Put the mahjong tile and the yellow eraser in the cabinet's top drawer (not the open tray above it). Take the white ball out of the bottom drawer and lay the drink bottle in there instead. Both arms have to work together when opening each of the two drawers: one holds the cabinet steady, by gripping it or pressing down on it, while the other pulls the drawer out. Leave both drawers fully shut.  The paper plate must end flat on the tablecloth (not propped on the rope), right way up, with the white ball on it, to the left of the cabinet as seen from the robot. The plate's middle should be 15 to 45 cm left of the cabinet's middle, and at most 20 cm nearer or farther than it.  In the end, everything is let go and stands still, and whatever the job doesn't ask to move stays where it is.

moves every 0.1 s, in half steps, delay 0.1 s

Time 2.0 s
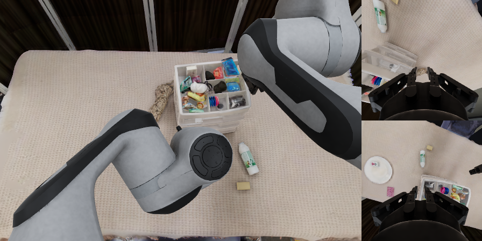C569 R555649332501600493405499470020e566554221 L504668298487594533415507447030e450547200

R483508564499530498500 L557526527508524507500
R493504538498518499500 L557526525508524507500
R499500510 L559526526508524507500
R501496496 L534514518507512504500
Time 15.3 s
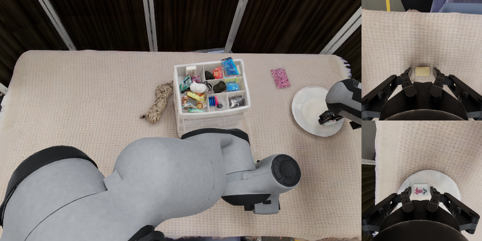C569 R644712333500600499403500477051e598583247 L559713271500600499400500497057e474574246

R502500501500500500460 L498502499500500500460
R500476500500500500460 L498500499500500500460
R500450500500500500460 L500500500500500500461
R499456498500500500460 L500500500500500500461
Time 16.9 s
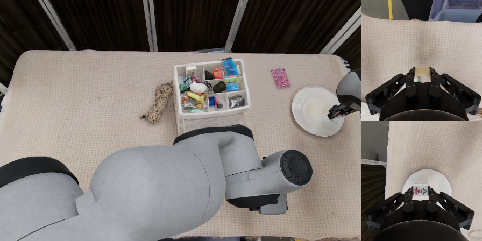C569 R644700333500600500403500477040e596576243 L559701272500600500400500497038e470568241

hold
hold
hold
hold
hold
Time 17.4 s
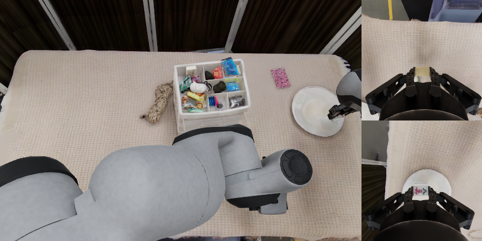C569 R644700333500600500403500477040e596576243 L559700271500600500400500497038e469567240

L486474504500498500490
L472448509
L461434512502496501490
L463438506
L468444503498498499490
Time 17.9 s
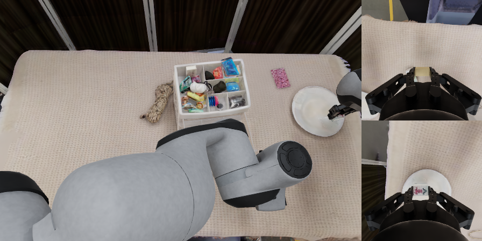C569 R644700333500600500403500477040e596576243 L553690274500600500400500495038e464561234

L469442507498496499490
L465438513
L467440507500498500490
L467444505500496500490
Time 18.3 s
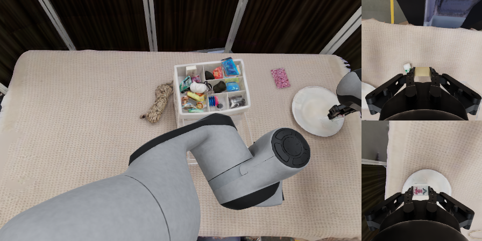C569 R644700333500600500403500477040e596576243 L547678276500600500400500493039e459555224

L466446511
L466448515500496500490
L462452529
L460460536500496500490
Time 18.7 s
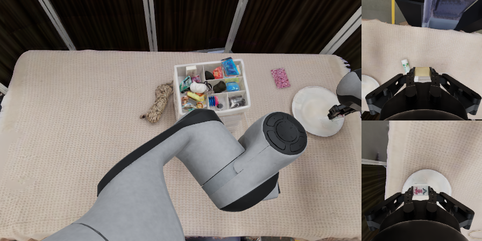C569 R644700333500600500403500477040e595576243 L539667279500600500400500490039e456550213

R475488493 L459476546
R450478485 L461486553
R435470481 L467498557
R439472482 L470504560
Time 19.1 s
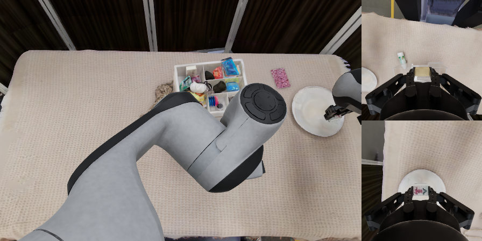C569 R637697331500600500403500476040e592572241 L531662288500600500401500488039e455550211

R447476482 L470512560500498500490
R444476484 L470516560
R442474485500502500490 L481536542
R442474483 L493556525
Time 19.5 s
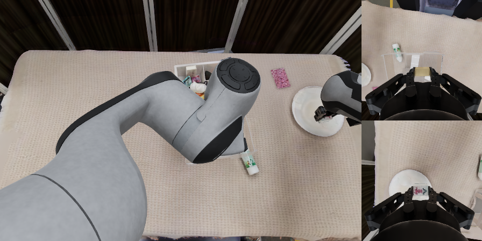C569 R625691328500600500403500477040e586565236 L524665300500600499401500487039e453551219

R445474482 L500562508
R443474481 L500554506
R442474483 L501534504
R442476483500502500490 L501526504
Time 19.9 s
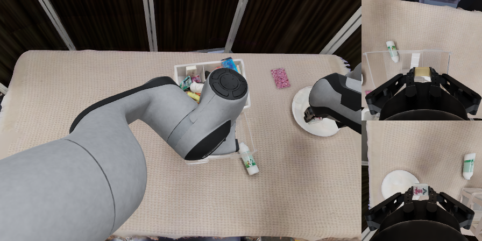C569 R612685324500600500403500477040e580560230 L523677302500600499401500488039e452554227

R444474484 L501512504
R444474484 L501504504
R442472483 L501500502502500501514
R442474483498502499490 L501502502502500501514
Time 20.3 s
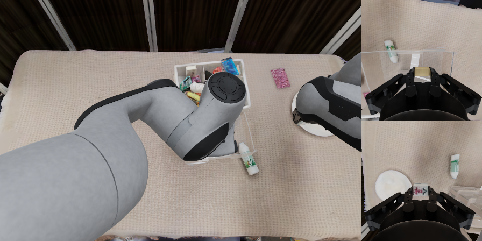C569 R600680321499600500402500478040e575555223 L524679302500600499401500488039e452555229

R443474481 L499502504502498501514
R444474484 L499502502502498501508
R444474484
R442474483
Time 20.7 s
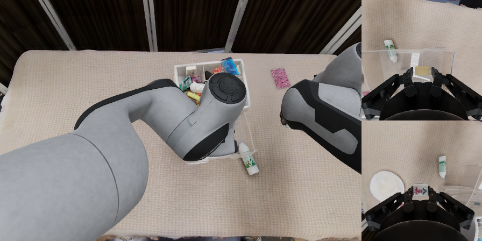C569 R588674318500600500402499479040e571552217 L524679302500600499401500487053e453555229

R442474483500502500490
R442474483
R451476483 L500470500
R456480487 L500440500
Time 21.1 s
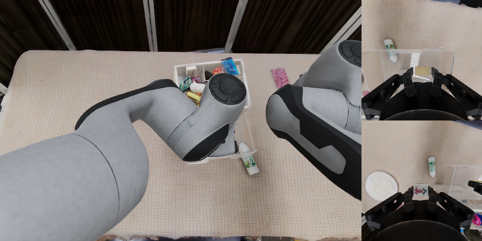C569 R575669314500600500402500479040e567550210 L524679302500600500401500487053e453555228

R465484490 L501426498
R456482487500502500490 L481442492498502499471
R444480484 L462460487496502499471
R435482481500504500490 L440478485498500499475
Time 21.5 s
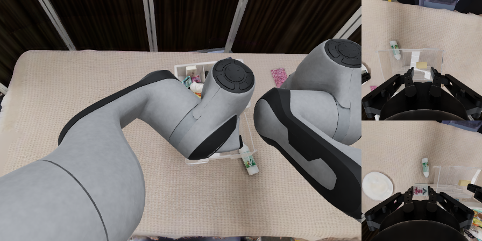C569 R566665312499600500402499480040e565549206 L522667302500600500401500487044e453552219

R439486482 L439488480500500500485
R442496485498504499490 L442502479500500500495
R438500484498506499490 L438504484
R436508483500508500490 L438500484
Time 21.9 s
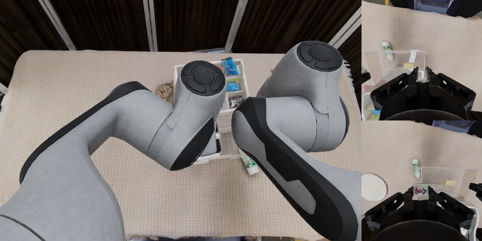C569 R553663308499600500401499483040e562548202 L508665299499600500401499487023e452549208

R440512483501508498490 L440498483
R460528488 L443498481
R474540497 L450500485
R489540503 L464500489
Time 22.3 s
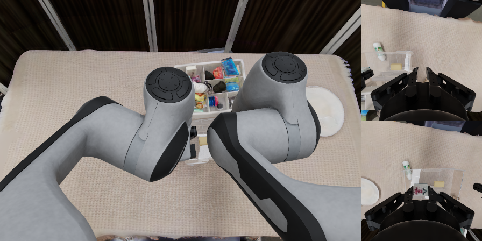C569 R541667304500600499401500487040e561548201 L496664296499600500401499487023e452548199

R495532503 L487500496
R498522501
R501522502
R501522504
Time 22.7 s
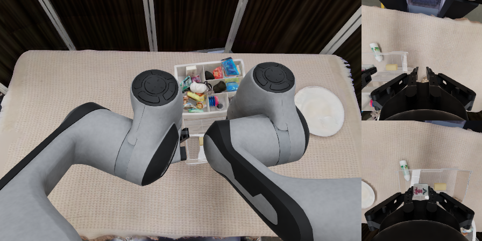C569 R540673304500600499401500487040e561549205 L492664295499600501401499487023e452547196

R501516504
R501512502
R501514502
R501516504
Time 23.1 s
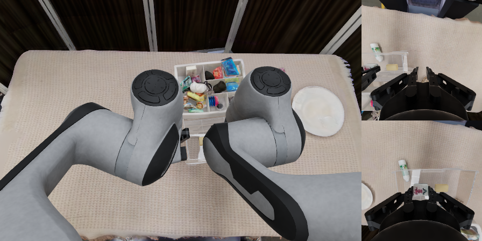C569 R540677304500600499401500487040e561549208 L493664295500600500401500487023e452547196

R501512504
R501504504
hold
R501500502500500500514
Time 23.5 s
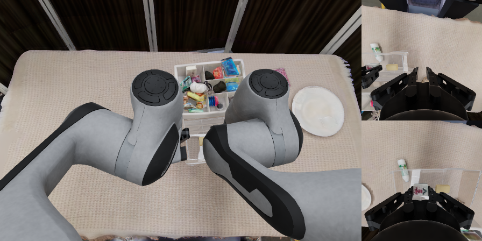C569 R540678304500600499401500487040e561550209 L493664295500600500401500487023e452547196

R501502502500500500514
R501502502500500500514
R499502502500500500508
hold
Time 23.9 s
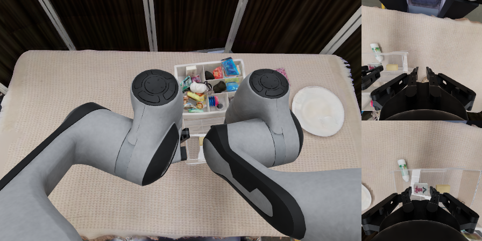C569 R540679305500600500401500487054e561549209 L493664295500600500401500487023e452547196

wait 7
R500470500 L515500486
R502440501 L529500471
R501420496 L536498463502500501500
R514436494502508507468 L537496459504500501500
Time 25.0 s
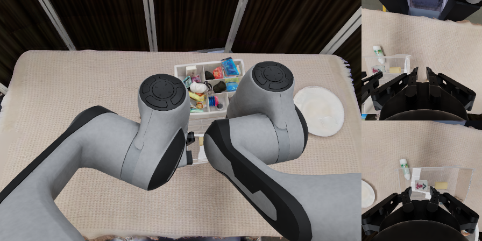C569 R541671306500600500401500487054e561549205 L497665291500600500401500488023e453548195

R528458498505516512468 L542496456506498500500
R546482499510522517472 L549500452
R546494499512526522481 L550500450
R549506498512528522490 L550504458504500501500
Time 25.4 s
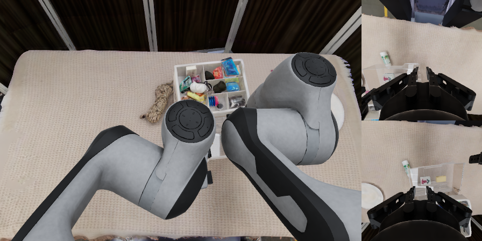C569 R547663306491599506400491502027e562547197 L507664282500600502401500487023e454548188

R550506500512528522500 L552510465506500502500
R549502504514528523500 L554524478506500502500
R549502502514528523500 L552536492
R552510501513528520500 L550546513502498499500
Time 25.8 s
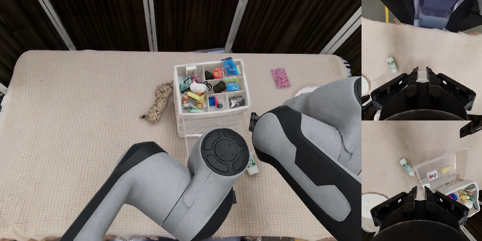C569 R559664307478596518406474522022e564547194 L518667275499600505401500488023e455548189

R552512501512526522500 L548546522504498499500
R555520504514526523500 L528532533
R557524506514528523500 L511514541
R552528507514530517500 L494500555510500503500
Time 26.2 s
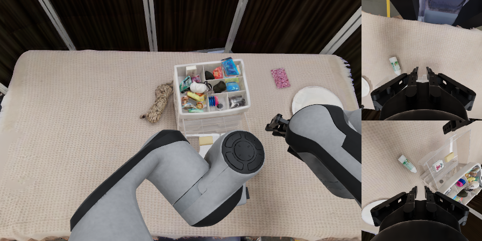C569 R571667307469589532418458539022e566547194 L526675279500600506401501487023e456549205

R546526505514530515500 L494500555517500505500
R544526505517532513500 L494502555524500505500
R548530506517532513500 L493502558526500503500
R550534506516532511500 L491502560527500502500
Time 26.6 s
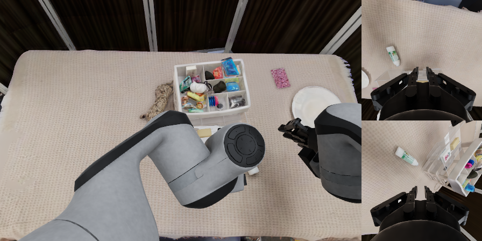C569 R583673308470582549435445552022e569548200 L525675291497598519401500488023e454550212

R550534508516532511500 L493502558524500503500
R552538509516534511500 L493502558524500503500
R554540507516532511500 L495500561526500503500
R554540509516530509500 L495500553524500503500
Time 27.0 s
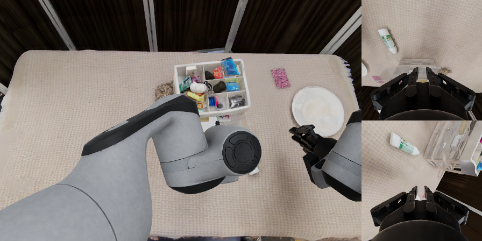C569 R594681309477574563454435560022e571550209 L523675303495593536401500487023e453551219

R554540509516532509500 L497500547522500502500
R552540507516532509500 L499500533512500501500
R552542507516530509500 L500500523
R554540507516532511500 L499500518
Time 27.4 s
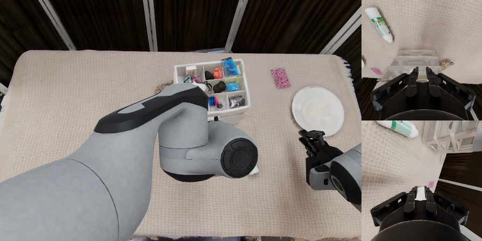C569 R605690310488565575474425561022e576553219 L522675312494588546401500487023e453553224

R554540507514532510500 L499500518
R552540507514530508500 L499500510
R552538507514530508500
R532522505510518503500
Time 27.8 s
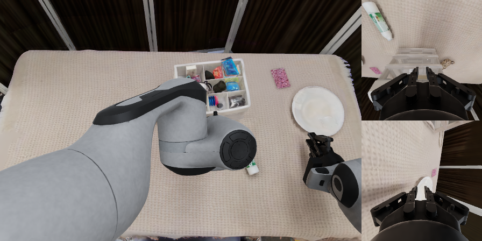C569 R617699311502557582496418557022e580559228 L522675315494589546401500487023e453554226

R526518505508516502500
R527514508507518506500
R530524505507518504500
R522518504506512502500
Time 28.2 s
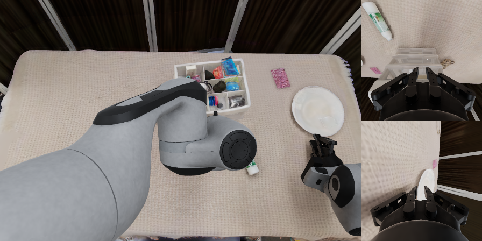C569 R623704312510553584506415553022e583563234 L522675315494589546401500487023e453554226

R510512507504504499500
R504512507
R506514508
R504512507
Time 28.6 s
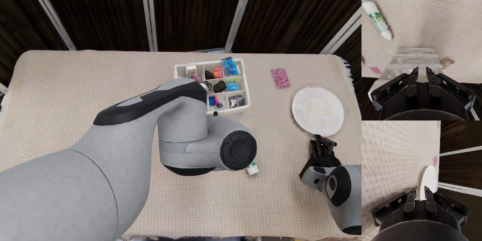C569 R625708313513552585508414551022e584566238 L522675314494588546401500487023e453554226

R505504506
R503506503
R504510501
R501512502
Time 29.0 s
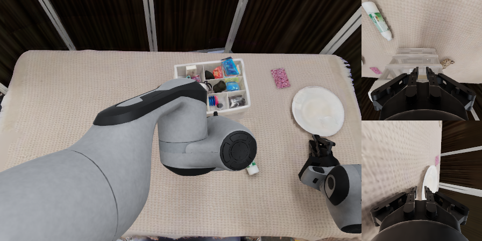C569 R625710313512552585508414551022e585568239 L522675314494588546401500487023e453554226

R501508502
R501506502
R501506502
R501506502
R501506502
R501506502
R501506502
R501506502
R501506502
R501506502
R501506502
R501506502
R501506502
R503502505 L490500476
R502496507 L481498453
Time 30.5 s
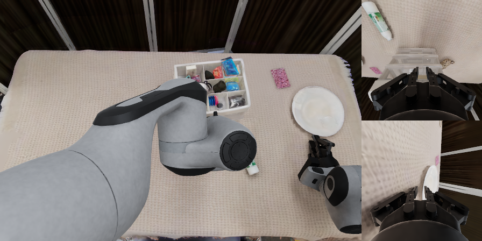C569 R625710313512551585508414551022e585568240 L522675314494588546401500487023e453553224

R508496517 L459496448492500498506
R509498526 L446492463486500498506
R511502526 L436490485482500497500
R509502526 L438492484482500497500
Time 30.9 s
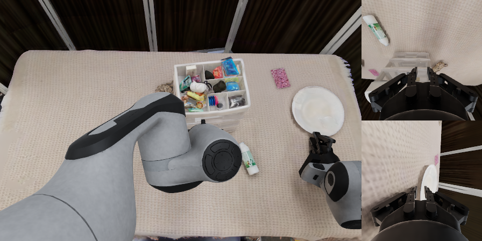C569 R626710316512551585508414551022e585569241 L513673307495591542401500487029e452550213

R509500526 L444492477484502497500
R509500526 L441488481484502499500
R504502514 L441490481484500499500
R500500500 L500500500500500500500
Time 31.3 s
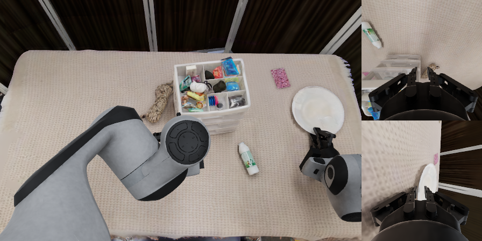C569 R628710320512552585508414551022e585570242 L500670305496595532401500487029e452548203

L500500500500500500500
L502508494
L478502498494500500500
hold
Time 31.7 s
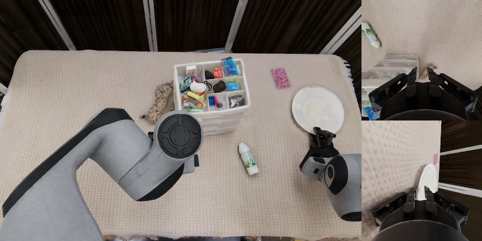C569 R628710321513551585508414551022e585570242 L498669305496595531401500487029e452548201

L507508490
L501506496
L499506498
L499504498
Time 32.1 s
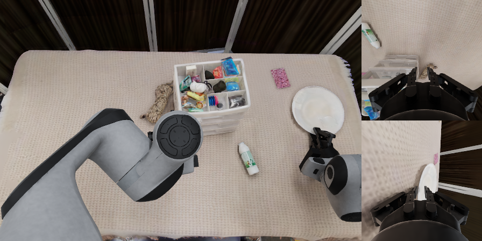C569 R628710320513551585508414551022e585570242 L498669305496595531401500487029e452548201

L501504498
hold
hold
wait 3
R500500500499500502478 L477494493494500498500
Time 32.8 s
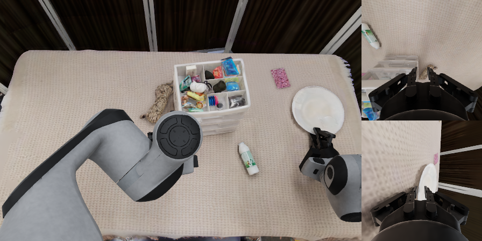C569 R628710320513551585508414551022e585570242 L498669304496595531401500487029e452548201

R500500500499500502478 L453490488488500499500
R499498502500498500482 L436484485486500498500
R501496504502498501491 L442484483486500498500
L447486480486500498500
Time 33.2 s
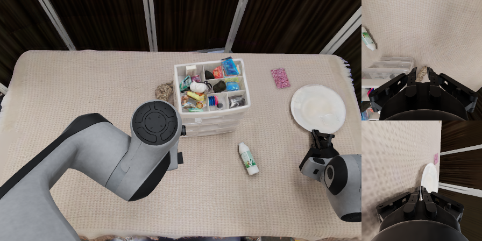C569 R627710320513552585508414551004e585570242 L488668303497597523401500487029e450547197

L444486484486500498500
R501490496 L444484484486500498500
R500480494 L444486484487500496500
R501470490502500499496 L452486486488500497500
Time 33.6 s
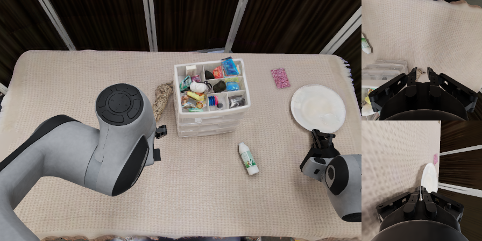C569 R628709320512551585508414551003e585570241 L477665299498599513401500487029e448547192

R501472490507502498497 L460488488490500499500
R500480492507500498497 L468492489490500499500
R501488496 L483494495
R502484499506500500497 L483494495496500499500
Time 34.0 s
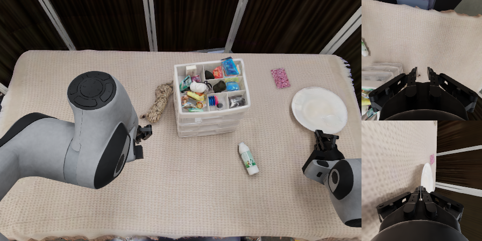C569 R628705318513549586507413548002e585567238 L469663297499600505401500487029e446547191

R502482499508502500497 L485494494
R502484494508502500497 L481494492496500499500
R503484497507500498497 L483494495
R502484501507500498497 L485496494496500499500
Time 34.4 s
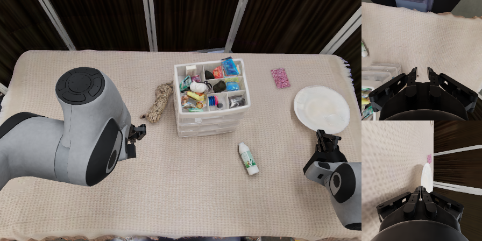C569 R628702318513545588508411544002e585566237 L465663297500600503401500487029e446547190

R501486498506502500497 L485494496496500501500
R501486496504502499497 L485494496
R502486499 L488494497498500499500
R502490501 L495498496
